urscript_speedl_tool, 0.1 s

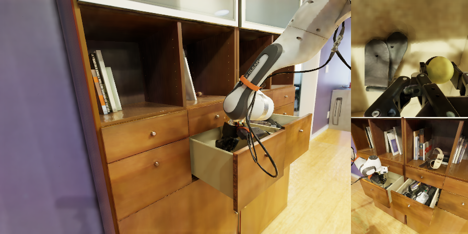R 188 369 724, -27 96 9, -80 -17 -58, 36. Camera 474, -2 22 98, 100 8 0

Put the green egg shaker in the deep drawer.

speedl(in_tool([0.011, -0.008, 0.047, 0.00, 0.00, 0.00]), a=5)
rq_move(254)
